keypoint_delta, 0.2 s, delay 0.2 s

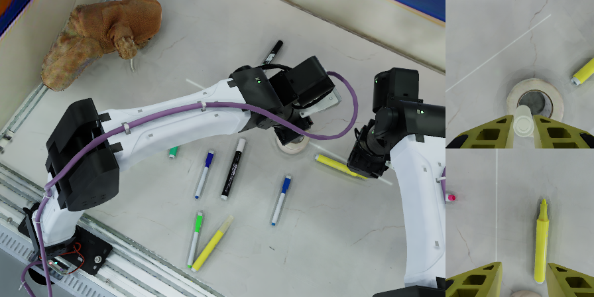R 292 670 179, 17 98 7, -42 14 -90, 34. L 153 659 253, 44 88 20, 42 -1 -91, 13. Camera 758, 0 96 28, 100 0 0

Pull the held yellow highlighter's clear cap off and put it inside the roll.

R497481485496501493500498500 L505502495498499512509499488
